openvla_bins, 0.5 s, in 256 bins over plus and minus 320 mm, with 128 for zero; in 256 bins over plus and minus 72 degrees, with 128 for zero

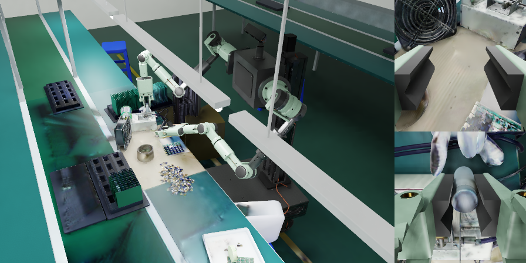R -335 -178 2321, 1 83 56, 98 -12 16, 16. L -213 -4 2022, -72 3 70, 61 -45 65, 44. Camera 1282, 0 -83 -56

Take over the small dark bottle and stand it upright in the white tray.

127 119 123 128 128 128 20 128 128 128 128 128 128 156
